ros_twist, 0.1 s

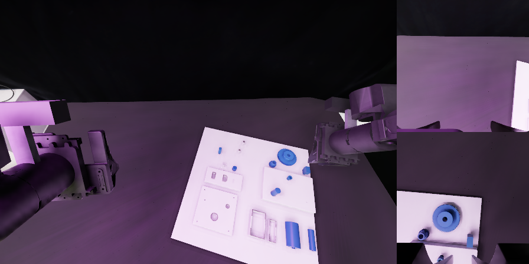R 377 -297 100, 36 -6 -93, -23 -97 -2, 27. L 334 246 232, 75 0 -67, 0 -100 0, 74. Camera 208 49 547, 54 -3 -84, -5 -100 0

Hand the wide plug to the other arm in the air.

right_twist: {linear: {x: 0.012, y: -0.012, z: -0.028}, angular: {x: 0.02, y: 0.07, z: -0.09}}
right_gripper: {position: 0.027}
left_twist: {linear: {x: 0.000, y: 0.000, z: 0.000}, angular: {x: 0.00, y: 0.00, z: 0.00}}
left_gripper: {position: 0.074}
